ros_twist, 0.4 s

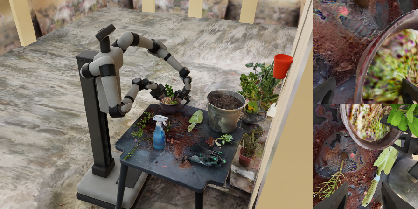R 309 148 196, 38 38 -84, 61 58 54, 42. L 384 276 81, -38 -32 -87, -93 12 36, 81. Camera 807 -1468 1299, -26 78 -56, 95 32 0

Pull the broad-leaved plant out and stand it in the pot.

right_twist: {linear: {x: -0.085, y: 0.110, z: 0.096}, angular: {x: -0.56, y: -0.76, z: 0.50}}
right_gripper: {position: 0.043}
left_twist: {linear: {x: 0.000, y: 0.002, z: 0.000}, angular: {x: 0.00, y: 0.00, z: 0.00}}
left_gripper: {position: 0.080}
